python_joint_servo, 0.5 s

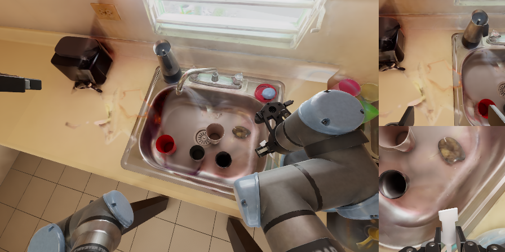R joints -62 -88 -126 -56 90 -10, 424 -234 251, 0 0 -100, 62 -79 0, 21. L joints -45 -52 -111 -85 71 41, 371 364 569, 49 1 -87, 0 -100 -1, 88. Camera 268 -69 823, 29 20 -94, 25 -96 -12
right.servo_j([-1.079, -1.532, -2.198, -0.985, 1.571, -0.183])
right.gripper.move(0.021)
left.servo_j([-0.780, -0.911, -1.933, -1.483, 1.230, 0.711])
left.gripper.move(0.088)

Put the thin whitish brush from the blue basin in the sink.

right.servo_j([-0.989, -2.004, -2.210, -0.501, 1.572, 0.503])
right.gripper.move(0.000)
